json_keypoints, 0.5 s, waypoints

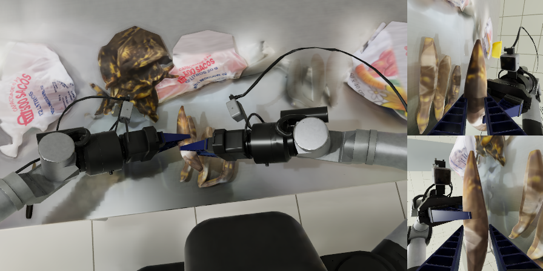R 322 38 120, 19 91 -36, -4 -36 -93, 43. L 351 42 120, 19 -92 -34, 5 -34 94, 26. Camera 142 23 934, 25 -3 -97, -12 -99 0
{"right": {"points": [299.3, -71.3, 163.0, 323.7, 49.6, 149.5, 321.2, 27.0, 90.6]}, "left": {"points": [327.2, 152.6, 161.7, 351.8, 34.6, 141.9, 349.3, 50.2, 98.8]}}

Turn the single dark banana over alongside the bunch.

{"right": {"points": [299.4, -71.4, 163.0, 323.6, 48.5, 146.7, 321.3, 28.0, 93.3]}, "left": {"points": [327.4, 152.8, 161.4, 351.8, 35.2, 140.4, 349.5, 49.8, 100.1]}}
